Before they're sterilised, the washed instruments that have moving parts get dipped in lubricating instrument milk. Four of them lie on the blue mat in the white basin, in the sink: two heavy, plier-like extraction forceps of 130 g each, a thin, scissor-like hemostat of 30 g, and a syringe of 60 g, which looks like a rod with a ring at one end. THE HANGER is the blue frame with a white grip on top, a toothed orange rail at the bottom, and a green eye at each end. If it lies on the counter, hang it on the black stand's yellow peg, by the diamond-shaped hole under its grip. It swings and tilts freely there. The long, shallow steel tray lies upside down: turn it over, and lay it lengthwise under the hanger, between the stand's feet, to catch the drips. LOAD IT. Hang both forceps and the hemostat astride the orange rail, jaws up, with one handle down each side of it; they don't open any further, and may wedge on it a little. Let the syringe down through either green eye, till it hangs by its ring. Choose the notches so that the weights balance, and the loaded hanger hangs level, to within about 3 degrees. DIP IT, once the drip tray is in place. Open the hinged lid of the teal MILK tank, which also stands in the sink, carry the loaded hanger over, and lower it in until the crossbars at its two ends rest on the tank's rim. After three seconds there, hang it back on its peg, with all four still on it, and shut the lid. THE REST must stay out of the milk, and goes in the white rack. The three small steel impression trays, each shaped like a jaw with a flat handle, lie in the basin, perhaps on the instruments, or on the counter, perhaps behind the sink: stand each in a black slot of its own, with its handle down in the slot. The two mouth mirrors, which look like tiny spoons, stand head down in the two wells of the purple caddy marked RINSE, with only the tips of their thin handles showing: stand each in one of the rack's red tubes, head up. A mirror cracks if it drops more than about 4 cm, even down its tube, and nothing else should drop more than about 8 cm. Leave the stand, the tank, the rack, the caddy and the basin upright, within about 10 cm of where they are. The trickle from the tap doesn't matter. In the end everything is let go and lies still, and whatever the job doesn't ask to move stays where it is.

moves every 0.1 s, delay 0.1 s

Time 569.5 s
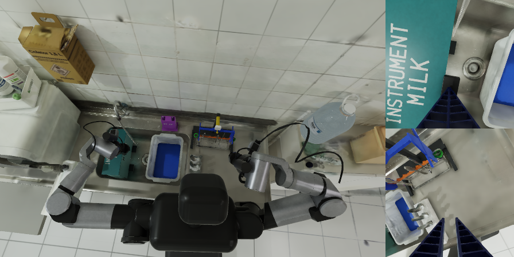C569 R551729297500593536582521447018e613675256 L397778324498597525599499513000e378696249

L500503500
L500503500
L500503500
L500503500
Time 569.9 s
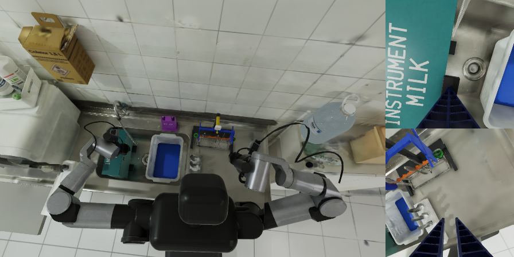C569 R551729297500593536582521447018e613675256 L398779324498597526599499513000e378696249

L500500500
L500500500
hold
hold
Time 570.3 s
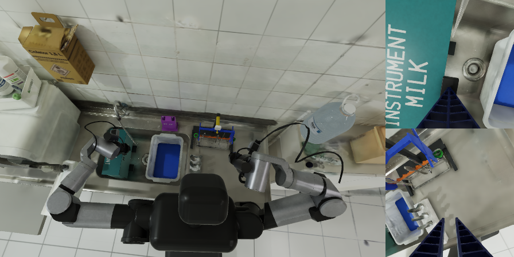C569 R551729297500593536582521447018e613675256 L398779324498597526599499513000e378695249

L501485499500500500514
L503470499500500500512
L505465502501501501527
L508469501501500500519
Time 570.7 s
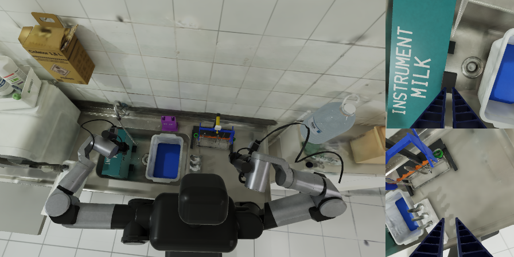C569 R551729297500593536582521447018e613675256 L399770324497597525599499513019e378694249

L506482501501500500510
L502494502
hold
hold
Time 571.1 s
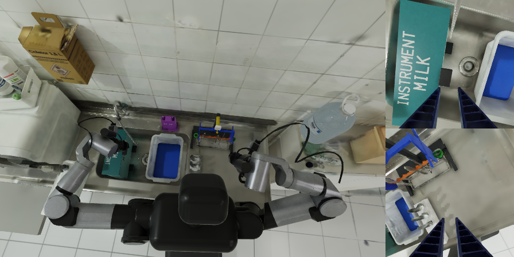C569 R551729297500593536582521447018e613675256 L400765324497596526599499513029e378695249

L513498506504505498500e499506500
L543491517512515495500e496521500
L568482525520523494500e496533502
L562481520518520495500e498528504
L531490508508510497500e499513502
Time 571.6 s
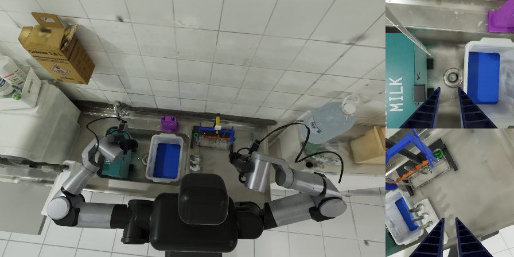C569 R551729297500593536582521447018e613675256 L421760332513589545599492488029e377702249

L507497502502503499500
hold
hold
hold
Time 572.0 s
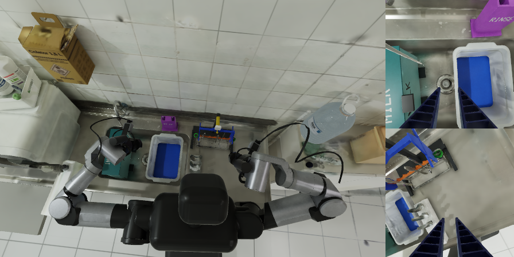C569 R551729297500593536582521447018e613675256 L423759332515588546599491485029e377705250

L502501506502501499500e500504501
L509502521508504497500e500515503
L519502539515508495500e502528507
L530502550521512493500e505538511
